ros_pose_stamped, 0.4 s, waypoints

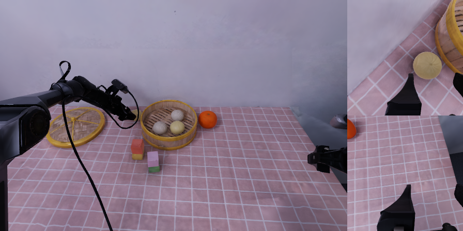R 242 -349 163, 55 -12 -82, -20 -98 1, 70. L 551 203 48, 38 -48 -79, -77 -64 2, 66. Camera 13 26 522, 74 -1 -67, -1 -100 0
right_pose: {position: {x: 0.2417, y: -0.3491, z: 0.1627}, orientation: {x: 0.950, y: -0.092, z: 0.295, w: 0.033}}
right_gripper: {position: 0.0696}
left_pose: {position: {x: 0.5509, y: 0.2026, z: 0.0485}, orientation: {x: 0.859, y: -0.396, z: 0.288, w: 0.146}}
left_gripper: {position: 0.0663}

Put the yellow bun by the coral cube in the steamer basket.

right_pose: {position: {x: 0.2416, y: -0.3490, z: 0.1625}, orientation: {x: 0.950, y: -0.092, z: 0.295, w: 0.033}}
right_gripper: {position: 0.0697}
left_pose: {position: {x: 0.5689, y: 0.1822, z: 0.0227}, orientation: {x: 0.857, y: -0.396, z: 0.298, w: 0.141}}
left_gripper: {position: 0.0664}
